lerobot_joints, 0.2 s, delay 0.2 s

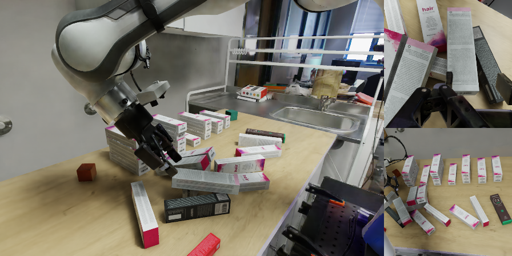R joints 33 38 -1 -82 -3 79 -4, 448 271 107, -53 -39 -76, -59 81 -1, 60. Camera 135 569 365, 62 -70 -35, -75 -66 2
{"j1.pos": 33.1, "j2.pos": 38.0, "j3.pos": -0.6, "j4.pos": -82.2, "j5.pos": -3.0, "j6.pos": 79.0, "j7.pos": -3.7, "grip.pos": 68}

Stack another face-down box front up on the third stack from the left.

{"j1.pos": 33.1, "j2.pos": 37.5, "j3.pos": -0.8, "j4.pos": -82.5, "j5.pos": -4.7, "j6.pos": 79.6, "j7.pos": -4.8, "grip.pos": 69}
